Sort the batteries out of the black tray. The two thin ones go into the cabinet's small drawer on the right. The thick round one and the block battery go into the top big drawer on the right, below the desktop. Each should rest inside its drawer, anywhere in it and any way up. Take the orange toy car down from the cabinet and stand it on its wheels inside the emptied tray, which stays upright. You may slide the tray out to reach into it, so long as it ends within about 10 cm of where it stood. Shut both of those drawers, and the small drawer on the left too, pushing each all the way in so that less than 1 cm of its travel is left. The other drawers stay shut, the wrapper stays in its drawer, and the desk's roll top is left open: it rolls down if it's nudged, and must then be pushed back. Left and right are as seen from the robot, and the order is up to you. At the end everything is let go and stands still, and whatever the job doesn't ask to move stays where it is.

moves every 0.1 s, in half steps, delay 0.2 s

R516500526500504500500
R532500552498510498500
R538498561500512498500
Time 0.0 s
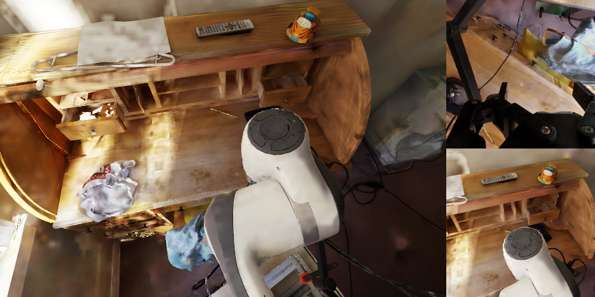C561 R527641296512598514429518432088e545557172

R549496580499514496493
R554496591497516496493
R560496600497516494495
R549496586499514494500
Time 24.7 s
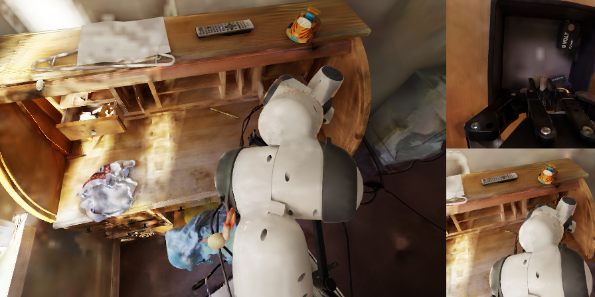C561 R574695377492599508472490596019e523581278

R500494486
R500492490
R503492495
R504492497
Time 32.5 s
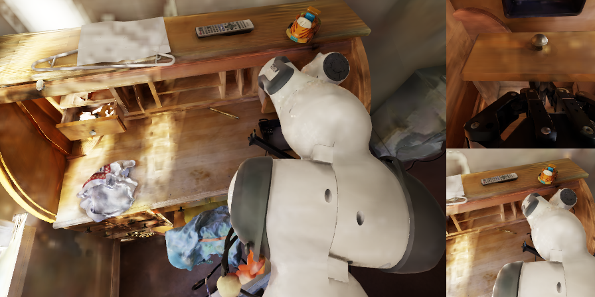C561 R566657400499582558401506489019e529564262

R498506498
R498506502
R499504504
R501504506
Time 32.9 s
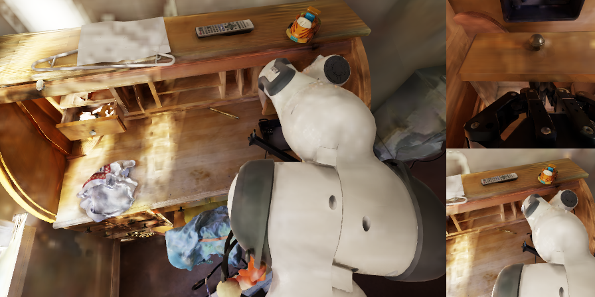C561 R566658398498582557401506489019e529563261

R501502506
R503502506
R503502506
R503502506
R503502506
R503502506
R503502506
R503500506
R503500506
R505498505
R505498505
R503496506
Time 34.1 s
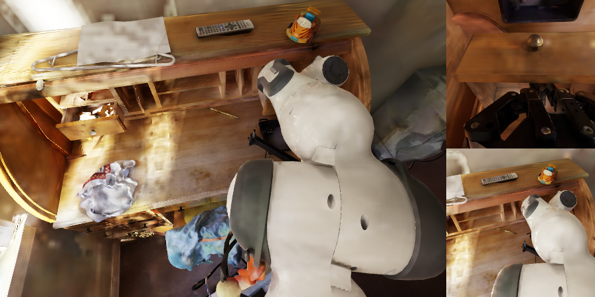C561 R565658399498582557401506488019e529564262

R501496504
R498496502
R498496502
R498496500
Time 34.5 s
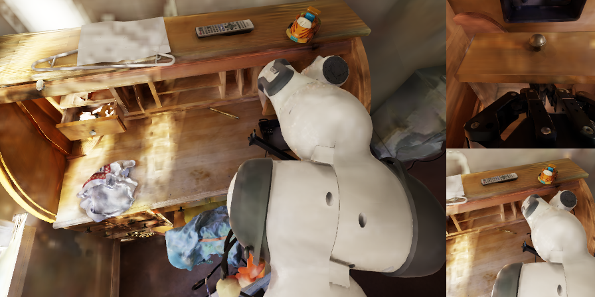C561 R566658399499582557401506489019e529564262

hold
hold
hold
hold
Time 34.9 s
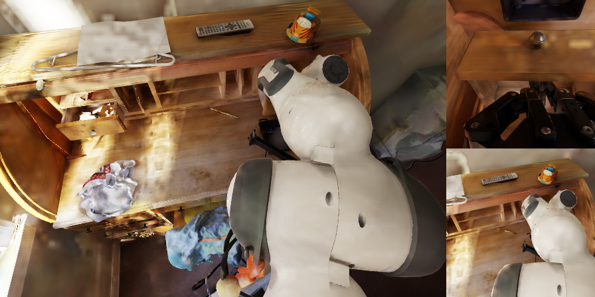C561 R566658399499582558401506489019e529564262

R494502517
R491506536
R489516550
R489528558
R492542556
R496550551
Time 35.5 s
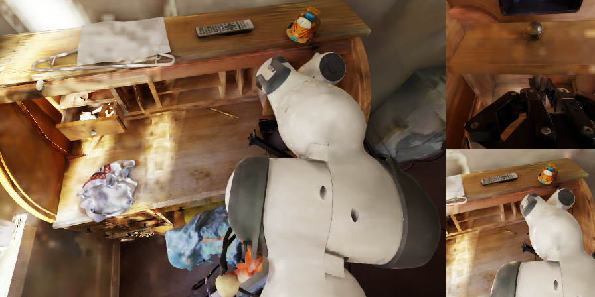C561 R564658404498581558401506489019e529567265

R497552545
R498548543
R499532533
R499518522
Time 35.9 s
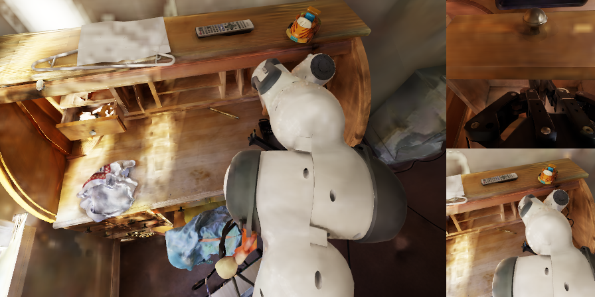C561 R563666410499582557401506489019e528573271

R500506514500498502517
R499500508500498502517
R499498504500498502517
R500500502498498502510
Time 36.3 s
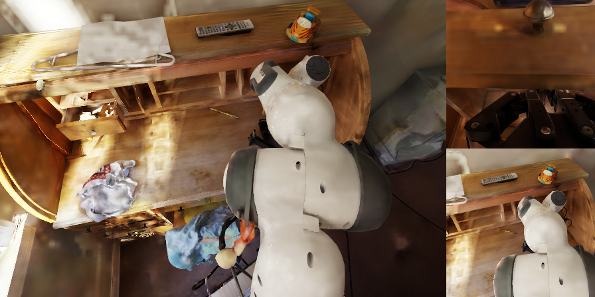C561 R563668412499582558401507489026e528576273

R501476482
R502450463
R503420439
R501398415
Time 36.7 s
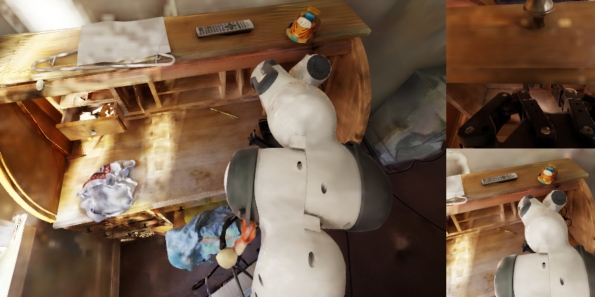C561 R563666413499581558401506489036e529574272

R512406395498496502487
R522424381497494505487
R532446376497492505489
R540468377499488506480
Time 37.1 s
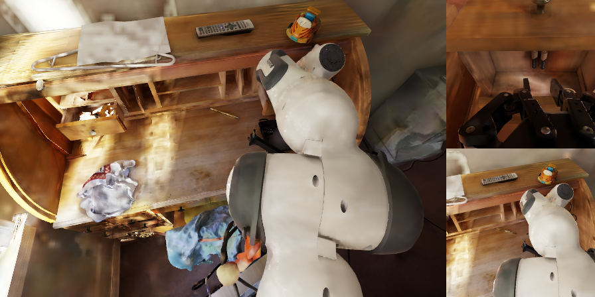C561 R566652406498580560401505489024e530567264

R540480381501486508482
R541486384503484508482
R526490407503486506489
R517520425503488504494
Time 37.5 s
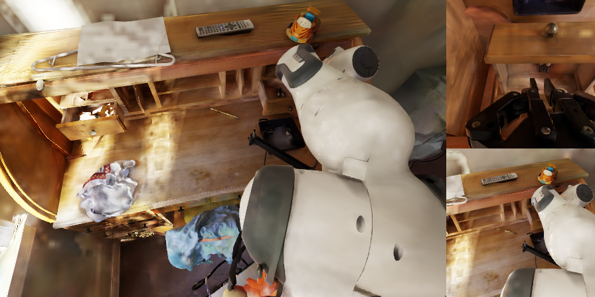C561 R575647393493580560401502485006e533559255

R507550442501490504495
R507578450500492502500
R504568461500494502500
R504572487
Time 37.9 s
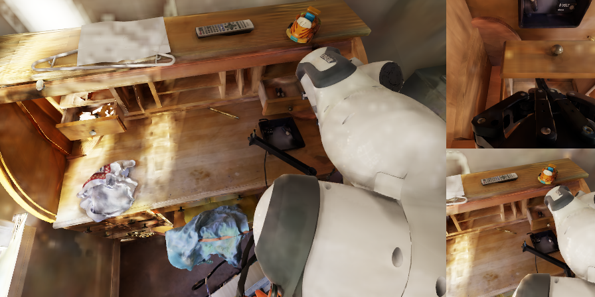C561 R579651385488579560402500481000e536558252

R504574514
R501560520
R499542549
R497522571501500494500
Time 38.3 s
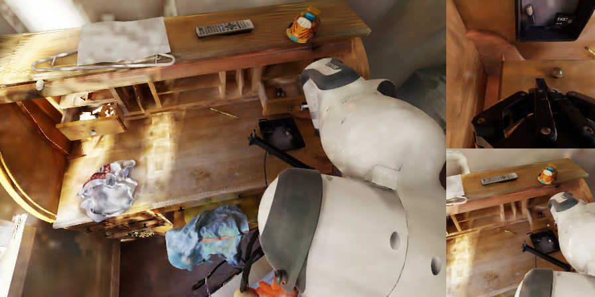C561 R579661384485579560402497480000e537560255

R499508563503500493500
R495506572
R492506580
R494506566
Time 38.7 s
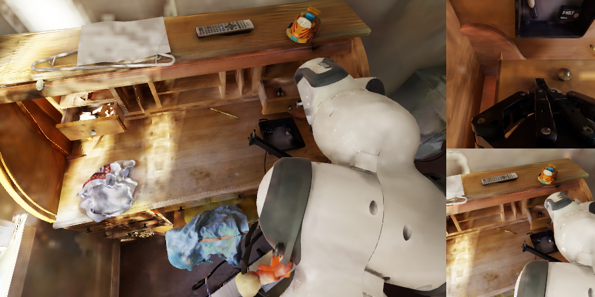C561 R578663392485578560402498479000e538565261

R493506572
R492506570
R492506568
R494506564
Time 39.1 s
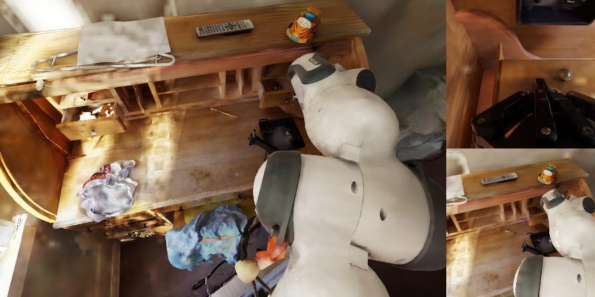C561 R576663402486578561402499479000e538569266

R494506555
R498506541
R499506535
R500506528
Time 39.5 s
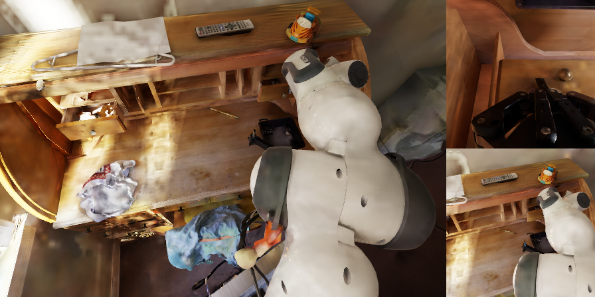C561 R574663410486578561402499479000e538574270

R500504526
R500504524
R500504524
R500504524
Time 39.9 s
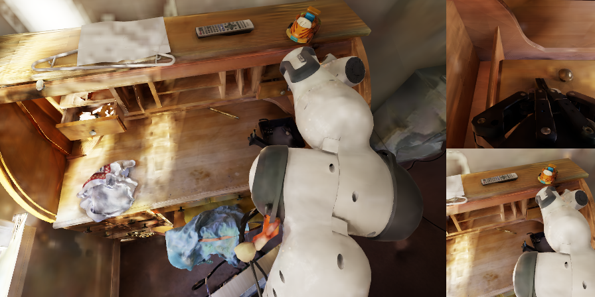C561 R574663413486578561402499479000e538576273

R501504520
R500504516
R498502516
R498502516
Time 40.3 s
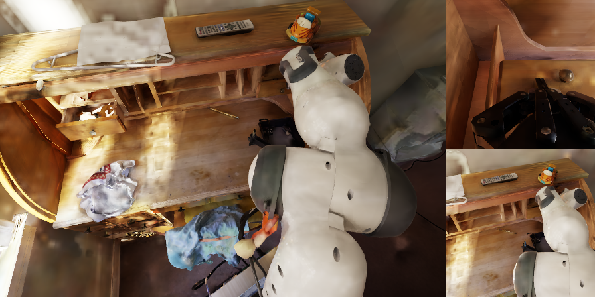C561 R574663414486578560402498479000e538578274

R498502516
R498502516
R498502516
R498502516
R498502516
R506500487
R512500458
R511500456
R520504430498502498514
R525506409498500500511
R530508392496500501508
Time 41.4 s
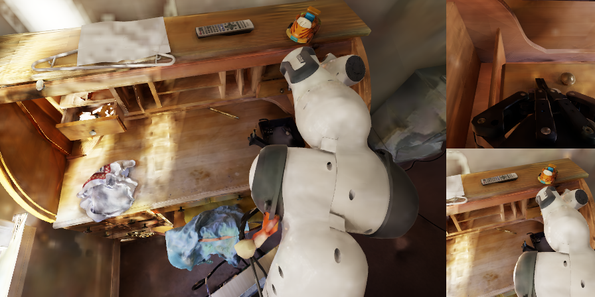C561 R576664412486579560402498480003e538576272

R520504408
R516510407496500503515
R514518405497498505516
R517528396495498505513
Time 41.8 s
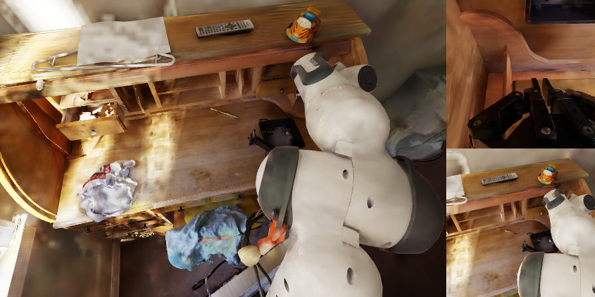C561 R582666402486580559402497481013e540572268

R513522413
R513522411495498505515
R512522409495498507515
R515528401495498507513
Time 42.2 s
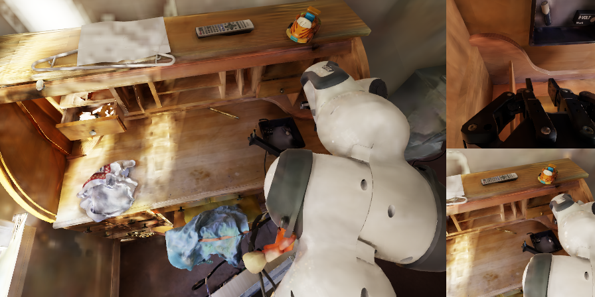C561 R587671392485581557402494483029e542569265

R510520418497496507500
R511520415497496507512
R511522413497498505512
R516526405497498505509
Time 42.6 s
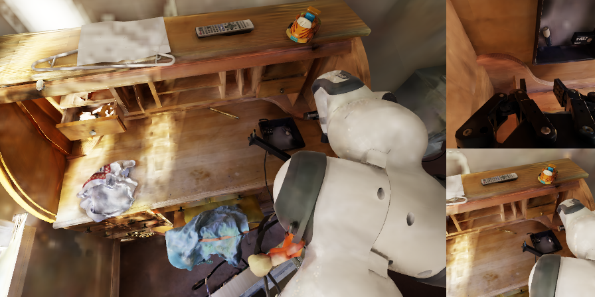C561 R591676382482582555402490483045e544568262

R508520420
R509520416499498504507
R511522413499498504507
R516528405499498504506
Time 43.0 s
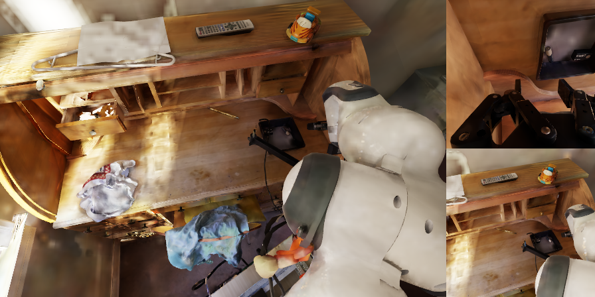C561 R596681373481583553402488484056e547567260

R510520420
R512520417
R513522415500498502500
R516528407
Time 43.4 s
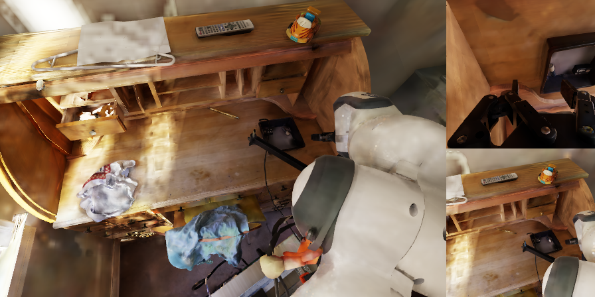C561 R601686363480583552402486485062e549566258

R508520422
R512522419
R514524417502498502500
R516528407
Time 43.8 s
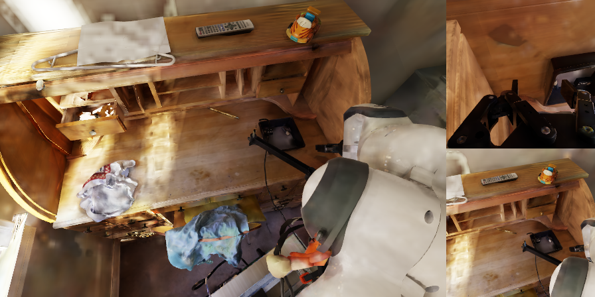C561 R605691354479583552402485485062e552566256

R510520422
R512526421500500502500
R515532423
R518544416
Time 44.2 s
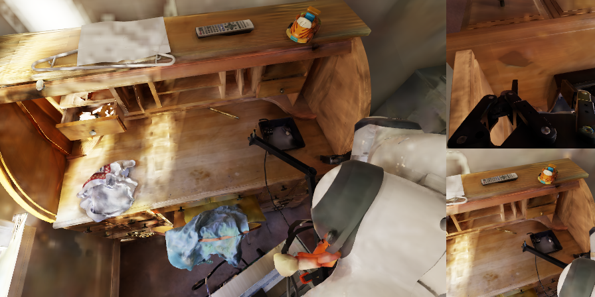C561 R609696344479582553402484485062e555566255

R512536431
R514548435502498502500
R517558439503498504500
R521570436
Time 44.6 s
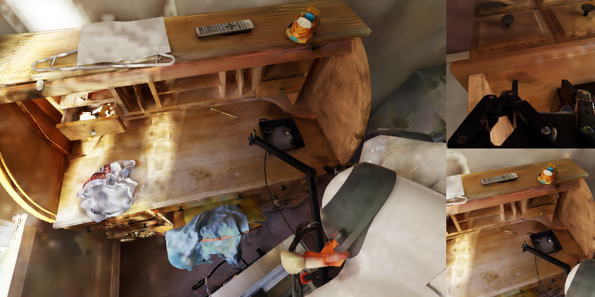C561 R613701336478582553402483486062e558567254

R516558447
R516566459503496504500
R516572473505496505500
R521584479507496507500
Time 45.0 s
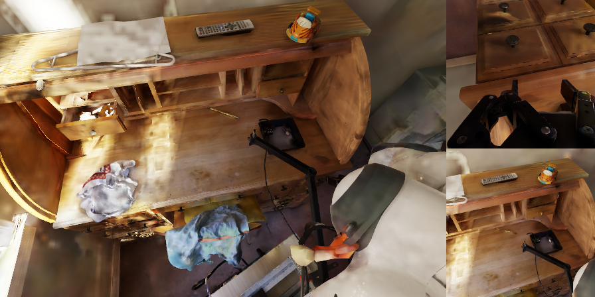C561 R615710328476581553403481485062e563571255

R518570483505496503500
R517578491505496503500
R514582500505496505500
R513590508505496507500
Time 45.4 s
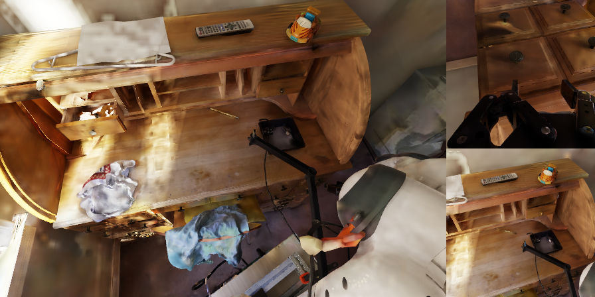C561 R618721325472579554404478484062e569578257

R511572506505496505500
R510576515505496503500
R506578525505496503500
R504560524
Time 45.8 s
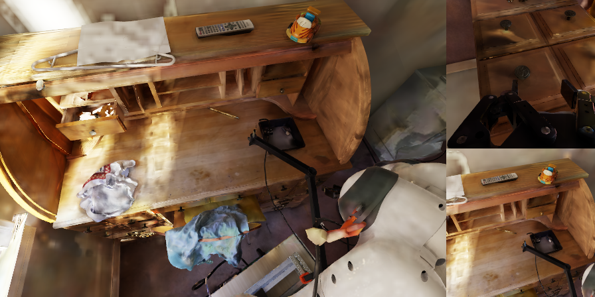C561 R619732326468577555405474482062e574587261

R499558535
R496556543
R495544545
R494536543
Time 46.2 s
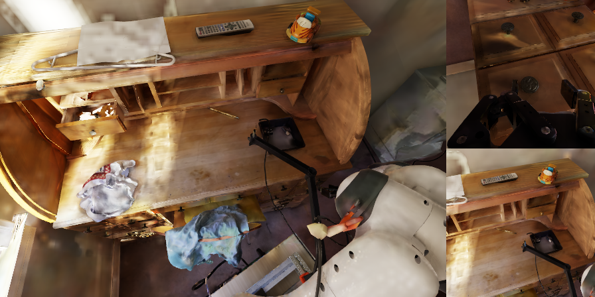C561 R618740331466576555406472480062e577595263

R496530541
R498524539
R500520526497504494500
R502516514497504494500
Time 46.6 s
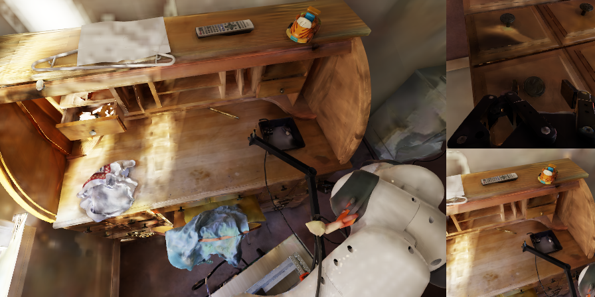C561 R616743338465574557406472478062e577600265

R504514501495504495460
R506510497495504497460
R504508497495504497460
R502508498497502496460
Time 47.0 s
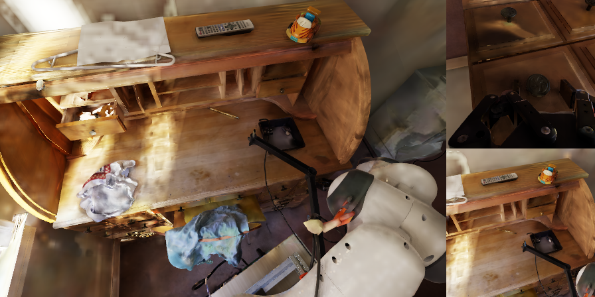C561 R617744339466575557406473479049e577602266

R498506500497502496460
R496506499498500498468
R496506499498500498468
R496506499498500498468
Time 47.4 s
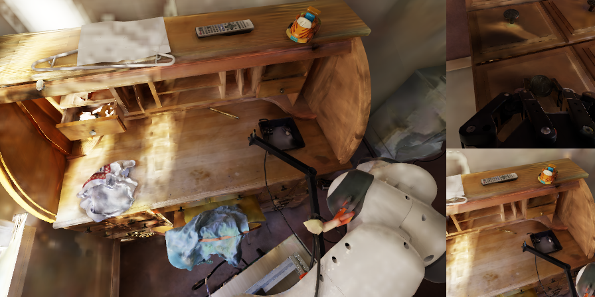C561 R617745339467575557406473480032e577602266

R496506499
R496506499
R496506499
R496506499
R499506480
R502506461
R508506432
R516506403
R515506401
R518506382
R521506371
R519506386
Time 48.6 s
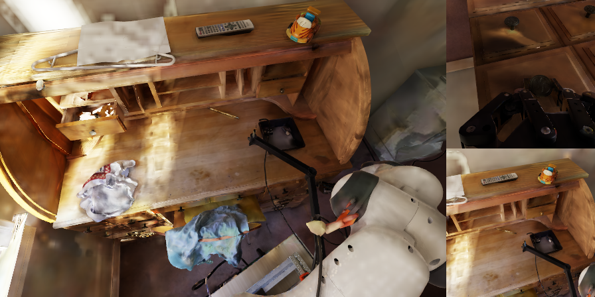C561 R619745333467575557406473480032e578600264

R520506380
R521506375
R518506390
R518506382
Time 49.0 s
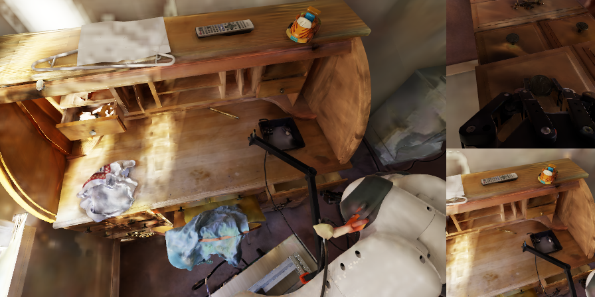C561 R621745322466575557406473480032e581598261

R520506378
R518506390
R517506388495500497490
R516506394493498497490
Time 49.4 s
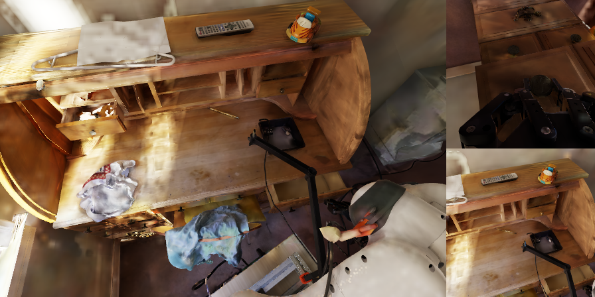C561 R623745311467574558406473480032e583596257

R515506401493498497490
R514504407493498497490
R510504422493498497490
R509504428493498497490
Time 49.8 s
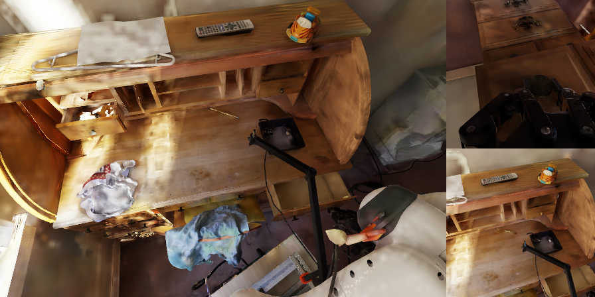C561 R625745303467574558406473480032e585595254

R508504432493498497490
R508504434493498497490
R508504432493498497490
R508504432493498497490
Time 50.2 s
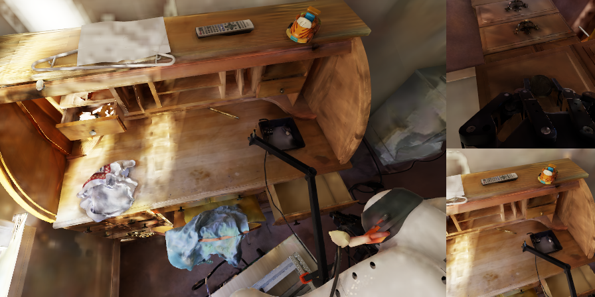C561 R626745299467574558406473480032e585595253

R508504432493498497490
R508504434493498497490
R507504440493498497490
R506504446495498497490
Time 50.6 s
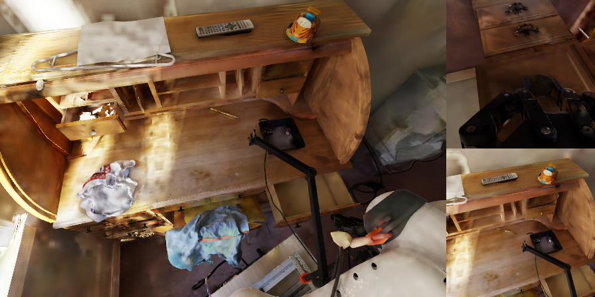C561 R626745296467574558406473481032e586595252

R505504451495498497490
R503504455495498497490
R503504455495498497490
R503504455495498497490
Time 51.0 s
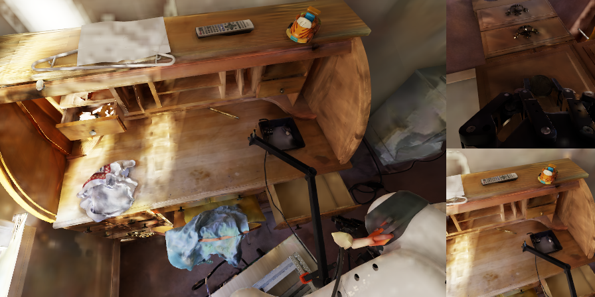C561 R626745295467574558406473481032e586595251

R503504455495498497490
R503504455495498497490
R503504455495498497530
R503504455495498497530
R503504455495498497530
R498500462496498499522
R495466468498496500514
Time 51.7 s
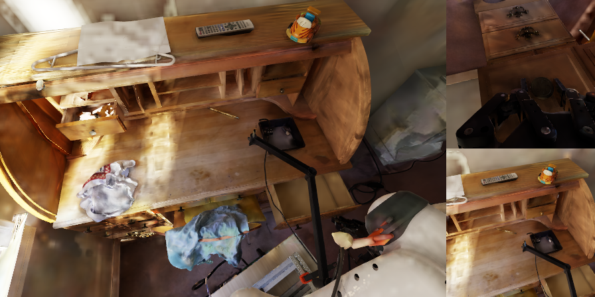C561 R628745292468575557405474482048e586594251

R494430477498496500505
R489382492498500500500
R480342503498504500500
R460324526494506499500
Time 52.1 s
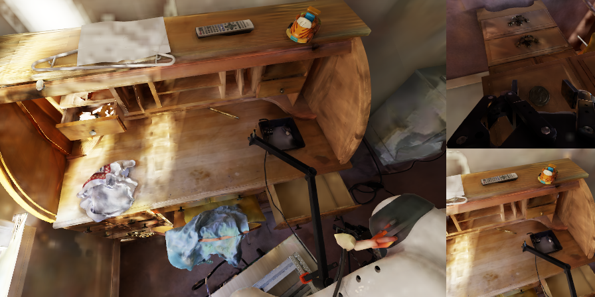C561 R629742287468577555405475481062e585590249

R456360529494504501500
R442368541490504500500
R430388561481498497490
R422394583472494492490
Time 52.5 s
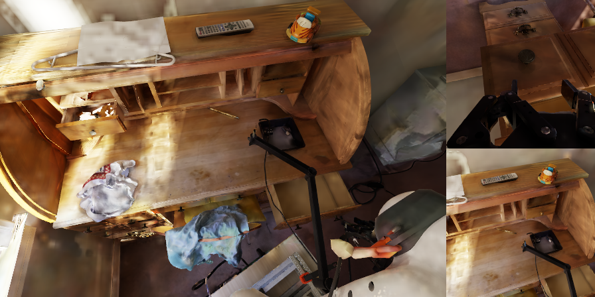C561 R627722291470578555405476482062e575576247

R423408593470490490484
R427420592472490490492
R435434581474490490494
R455454551481494493500
